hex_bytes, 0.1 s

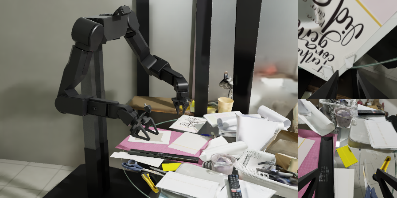R 15 681 1378, 75 51 -42, -39 -16 -90, 99. L 190 765 1852, 0 100 -2, -97 0 -23, 31. Base. Camera 813, 0 34 94, 100 0 0

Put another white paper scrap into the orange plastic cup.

80080080080080080001B7E67E983D8087F57F9AE4800800800
